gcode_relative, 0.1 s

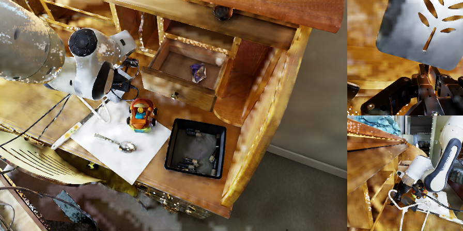R 694 180 33, 48 27 -84, -45 89 3, 7. Camera 373 -328 700, 35 30 -89, 64 -76 -1

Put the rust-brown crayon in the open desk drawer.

G91 G1 X2.7 Y-6.0 Z0.8 A-0.3 B-0.3 C-0.8 S0.0
